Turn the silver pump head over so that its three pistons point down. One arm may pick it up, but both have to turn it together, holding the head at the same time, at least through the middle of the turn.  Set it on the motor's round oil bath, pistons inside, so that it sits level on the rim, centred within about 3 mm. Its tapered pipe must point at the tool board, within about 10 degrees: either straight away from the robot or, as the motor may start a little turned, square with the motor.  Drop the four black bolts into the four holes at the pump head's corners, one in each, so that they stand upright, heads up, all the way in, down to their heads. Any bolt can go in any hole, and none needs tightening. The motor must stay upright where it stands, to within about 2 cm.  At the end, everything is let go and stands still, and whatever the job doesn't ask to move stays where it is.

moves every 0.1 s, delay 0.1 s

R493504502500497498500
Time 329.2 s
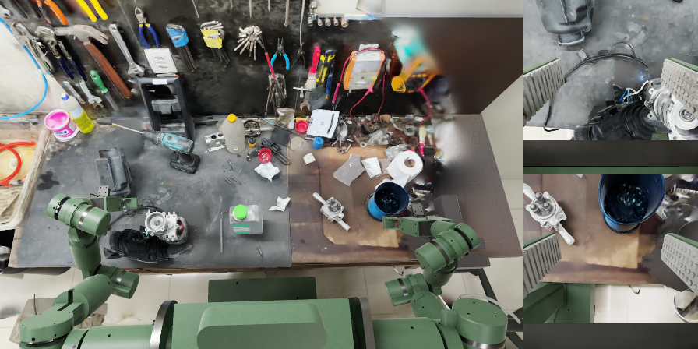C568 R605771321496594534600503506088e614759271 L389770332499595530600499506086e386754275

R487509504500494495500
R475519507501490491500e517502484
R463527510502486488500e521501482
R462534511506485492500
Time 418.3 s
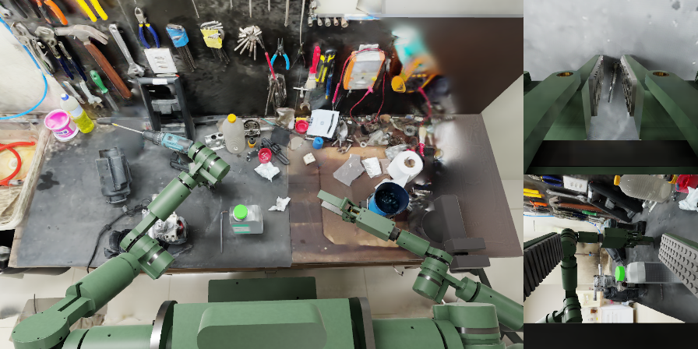C568 R539750332417521552525597502085e669730236 L451820365498600505597501523017e416736295

L502500500500508500500
L501501501500506500500
L501502501
L500502500500502500500
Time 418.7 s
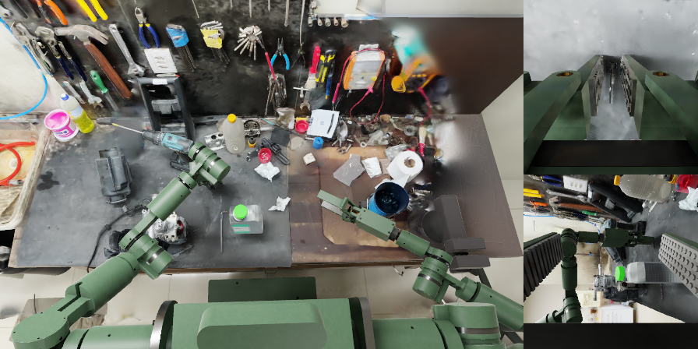C568 R539750332417521552525597502085e669730236 L451821365498600505599501513017e416736295

L500502500
L501503500500502500500
L501503500
L500502500500502500500
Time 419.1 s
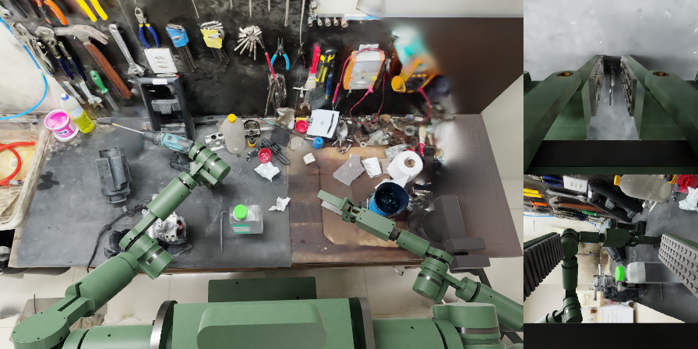C568 R539750332417521552525597502085e669730236 L451822365499600505599501511017e416736295

hold
L500501500
L500501500500500500482
L500501500500500500482
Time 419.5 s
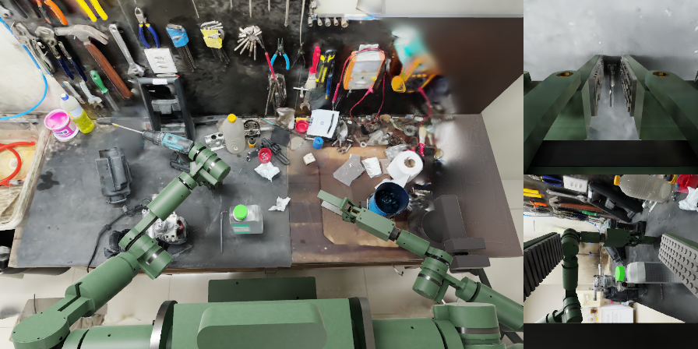C568 R539750332417521552525597502085e669730236 L451822365499600505600501509013e416736295

L500501500500500500491
L500500500500500500492
L500500500500500500493
L500500500500500500493
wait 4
L500493500
L500485501
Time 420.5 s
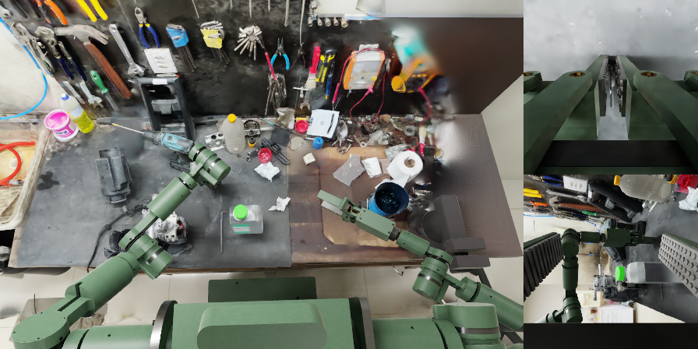C568 R539750332417521552525597502085e669730236 L451822365499600505600501509007e415736295

L497468502502502498492
L494454502504504496492
L484449499509510490492
L476445497513516485492
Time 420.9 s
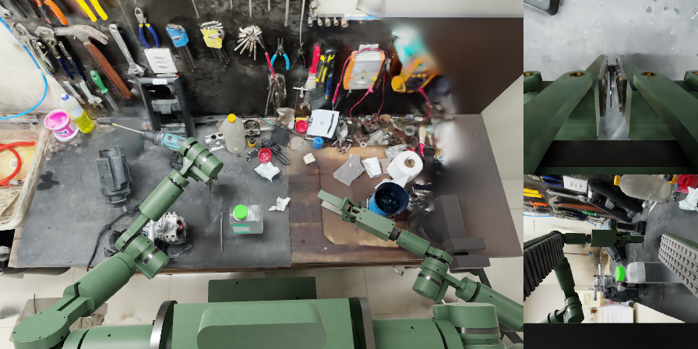C568 R539750332417521552525597502085e669730236 L449806365505599510600495503007e409739293

L470447490515516484492
L469448487517514484492
L467451481518513484492
L466452476519512483492
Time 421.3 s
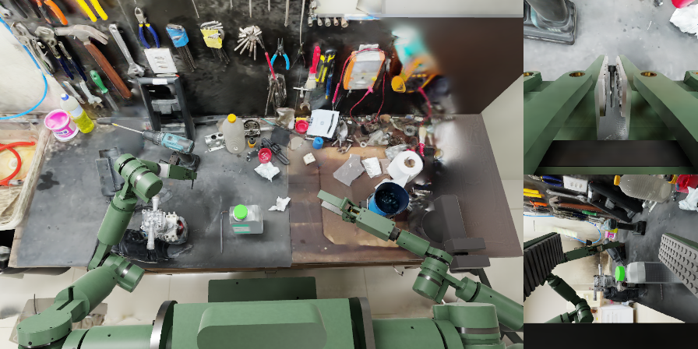C568 R539750332417521552525597502085e669730236 L438782361532590530594475476007e389751280

L466455473519511482492
L466457471519510483492e476518446
L467459468520509484492e487517443
L468461467521508484492
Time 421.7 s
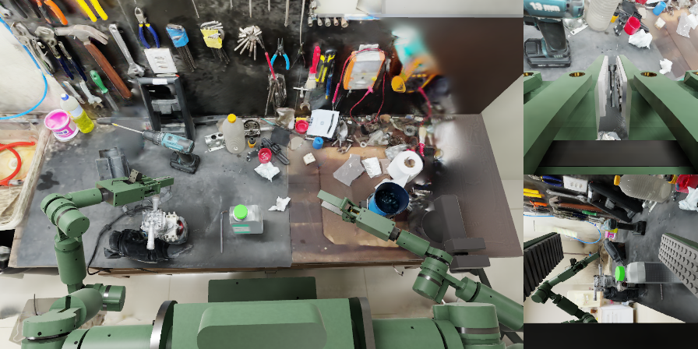C568 R539750332417521552525597502085e669730236 L425762348559566546579464450007e377759258

L470467463523505486492
L472472460525503488492
L478484457526499491492
L483492456526496494492
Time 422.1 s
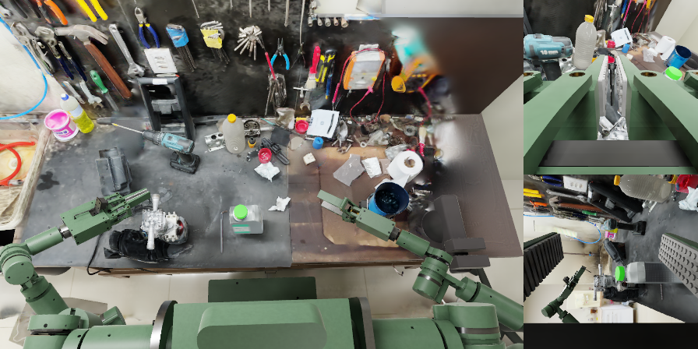C568 R539750332417521552525597502085e669730236 L414747332573533560568474432007e382764232

L487499455525493496492
L489502455526492496492e571489454
L494510471516495497492e547491479
L497515489507498498492
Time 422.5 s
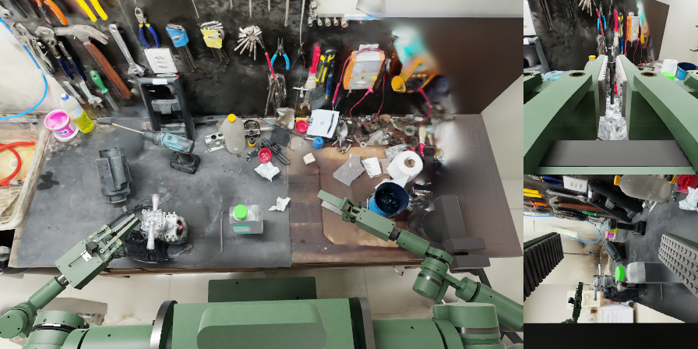C568 R539750332417521552525597502085e669730236 L409747313568505573573498432007e407763210

L499511497503500499492
L500506500
L500503500
hold
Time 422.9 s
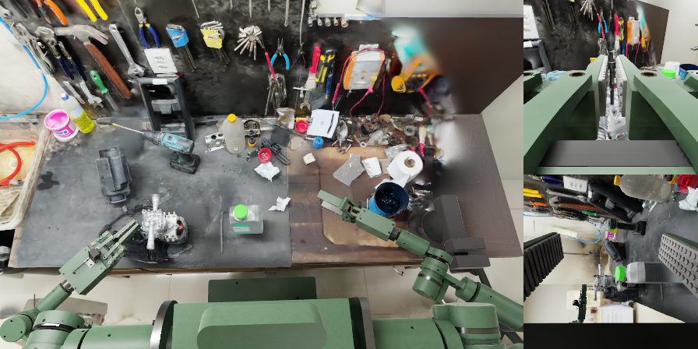C568 R539750332417521552525597502085e669730236 L409751312568501574574500432007e411762209

hold
hold
L501501500
L501502500
L500502501
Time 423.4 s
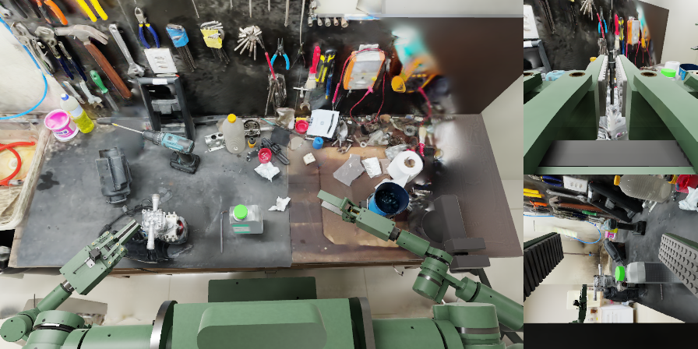C568 R539750332417521552525597502085e669730236 L409751312568501574574500432007e411762209

L500502501
L500502500
L500502500
L500502500
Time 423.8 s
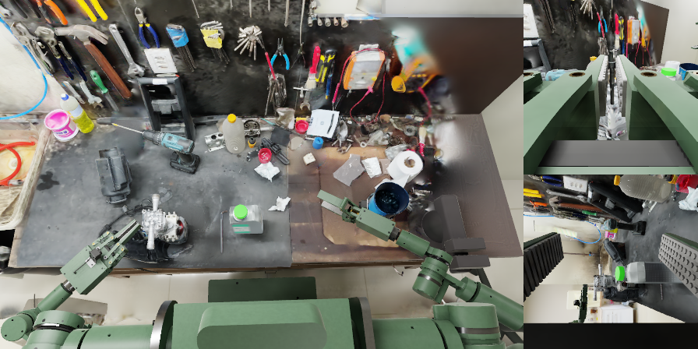C568 R539750332417521552525597502085e669730236 L409752312568501574574500432007e412762209

L501503500
L501503500
hold
L500500500
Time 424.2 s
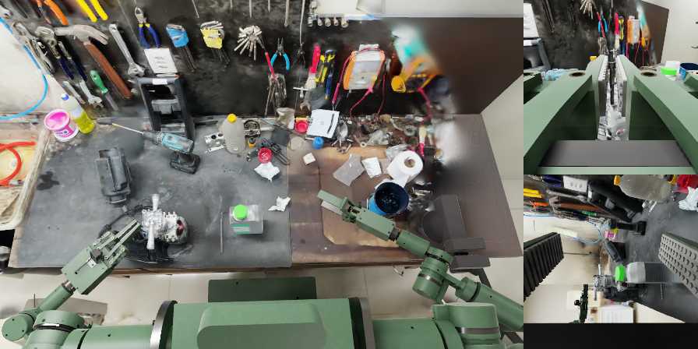C568 R539750332417521552525597502085e669730236 L409753312568500574574500432007e412762209

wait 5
L499501500
L499502500
hold
L500500500
hold
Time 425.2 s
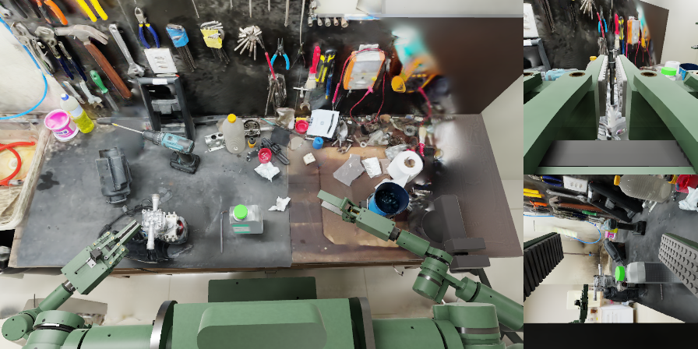C568 R539750332417521552525597502085e669730236 L409753312568500574574500432007e412762209

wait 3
L499500500
L499501500
L500502500
L500502500
L500502500
L500502500
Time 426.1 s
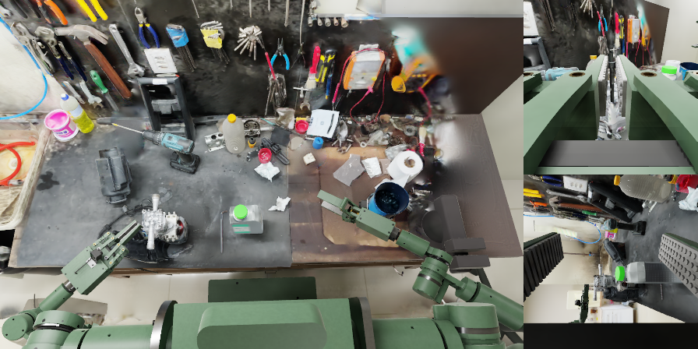C568 R539750332417521552525597502085e669730236 L409754312568501574574500432007e412762209

L500502500
hold
L500500500501500500514
L500500500501500500510
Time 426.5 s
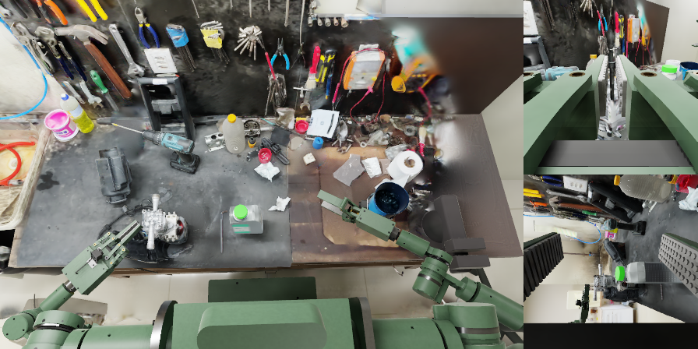C568 R539750332417521552525597502085e669730236 L409754312568500574574500432008e412762209

L500500500500500500509
hold
hold
hold
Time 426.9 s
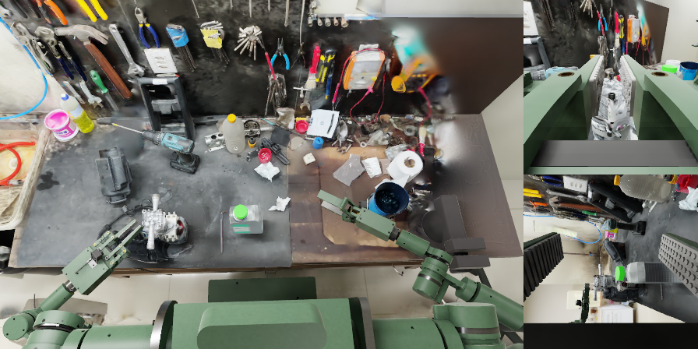C568 R539750332417521552525597502085e669730236 L409754312568500574574500432016e412762209

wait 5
L495497495499500501509
L490493490498500502509
L479487479495500505529
L471482471492500507524
L471483471492500508534
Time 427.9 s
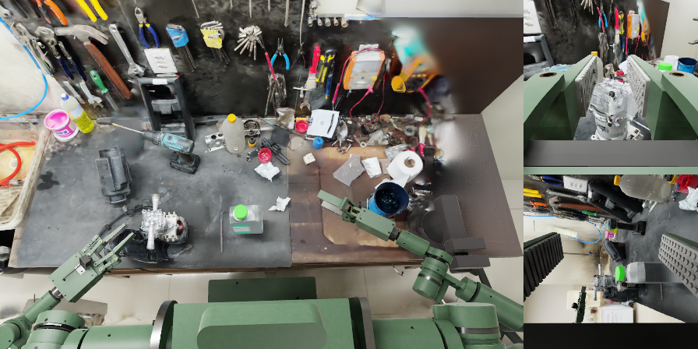C568 R539750332417521552525597502085e669730236 L404751307568505574574500432029e407761205

L473485473493500508521
L481490481495500505520
L489494489497500503510e486497496
L495497495499500501506e495500501
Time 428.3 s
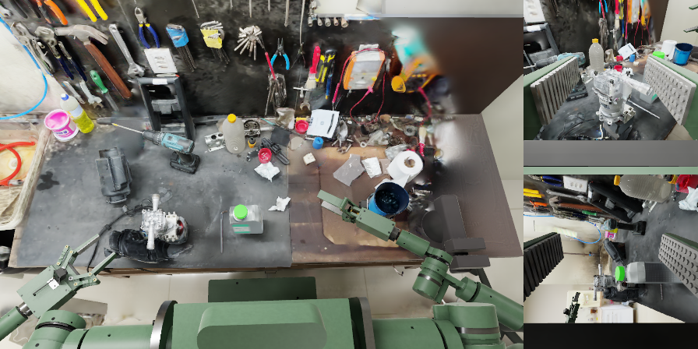C568 R539750332417521552525597502085e669730236 L394744296566519572574500432063e392757196

hold
hold
hold
hold
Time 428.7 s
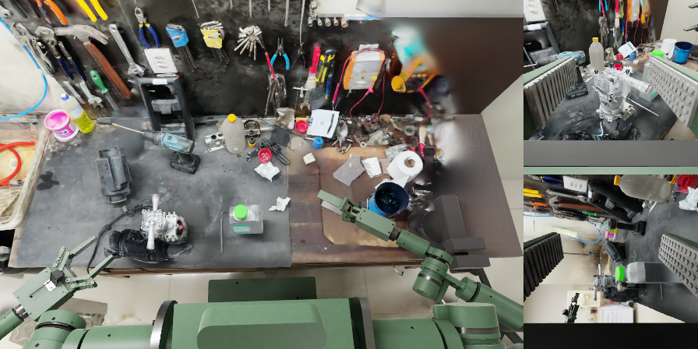C568 R539750332417521552525597502085e669730236 L392744294566520572574500432067e391757196

hold
hold
hold
hold
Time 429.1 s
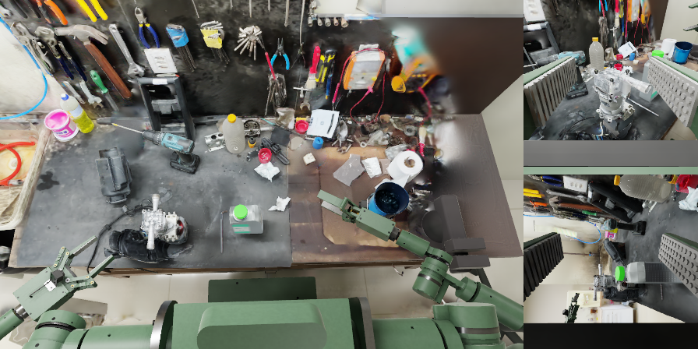C568 R539750332417521552525597502085e669730236 L393744294566520572574500432067e391757196

hold
hold
hold
hold
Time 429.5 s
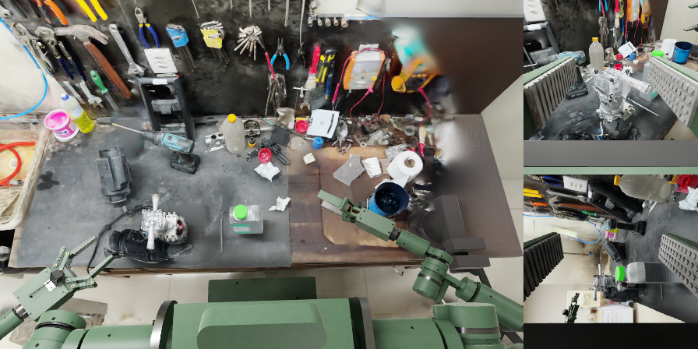C568 R539750332417521552525597502085e669730236 L393744294566520572574500432067e391757196

hold
hold
hold
hold
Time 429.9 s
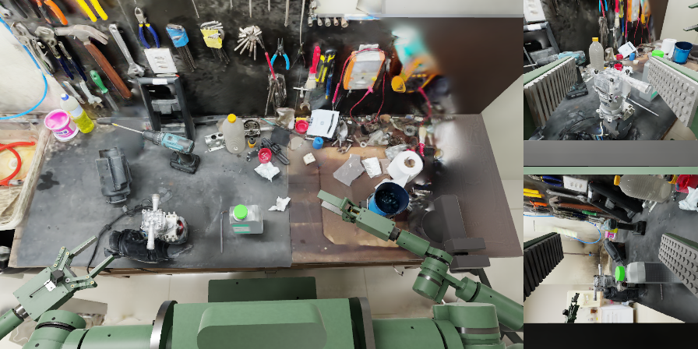C568 R539750332417521552525597502085e669730236 L393744294566520572574500432067e391757196

done
